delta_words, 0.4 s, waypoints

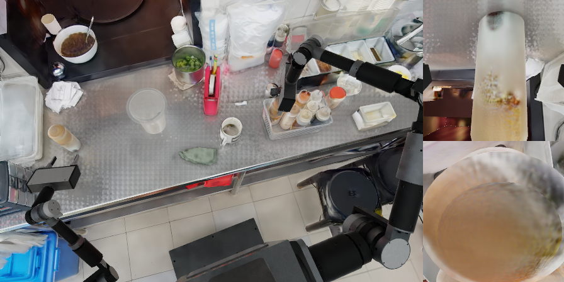R 277 1004 544, 1 100 -1, 16 1 99, 82. L -581 1073 336, -8 56 83, -100 0 -10, 82. Base. Camera 1157, 0 93 36, 100 0 0

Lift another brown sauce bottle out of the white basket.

R right 0 tipaway 0 close 42 L right 0 B500500500
